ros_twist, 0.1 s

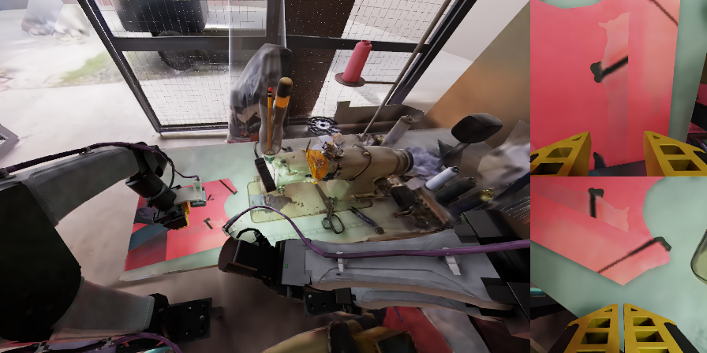R 152 35 57, 52 37 -77, 55 -83 -2, 0. L 248 193 73, -16 -28 -95, -97 -13 20, 35. Camera 13 7 561, 59 -13 -80, -15 -99 5

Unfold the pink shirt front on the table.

right_twist: {linear: {x: 0.000, y: 0.000, z: 0.000}, angular: {x: 0.00, y: 0.00, z: 0.00}}
right_gripper: {position: 0.000}
left_twist: {linear: {x: 0.017, y: 0.017, z: 0.019}, angular: {x: 0.00, y: -0.02, z: 0.08}}
left_gripper: {position: 0.036}
